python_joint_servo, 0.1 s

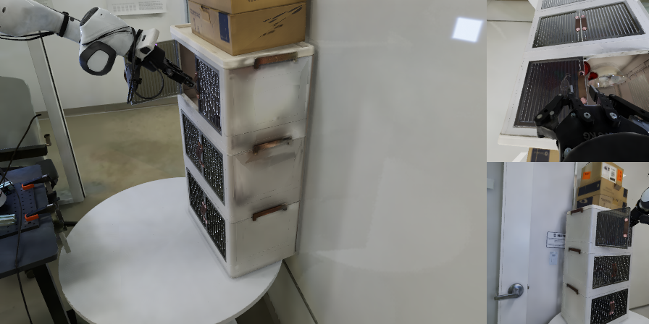R joints 93 -11 -112 -120 -1 174 -11, 689 -244 702, 76 -16 -63, 20 98 0, 41. Camera 259 -1349 1125, 42 74 -52, 87 -49 0
arm.servo_j([1.631, -0.195, -1.950, -2.090, -0.017, 3.043, -0.197])
arm.gripper.move(0.041)

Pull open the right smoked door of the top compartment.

arm.servo_j([1.736, -0.212, -2.051, -2.072, -0.047, 3.031, -0.163])
arm.gripper.move(0.042)
